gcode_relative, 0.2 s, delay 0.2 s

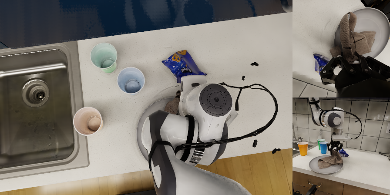R 521 -111 74, 5 5 -100, -63 77 1, 50. Camera 441 23 907, 18 -3 -98, -14 -99 0

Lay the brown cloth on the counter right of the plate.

G91 G1 X0.0 Y-35.1 Z33.7 A-0.1 B0.0 C-0.1 S9.4
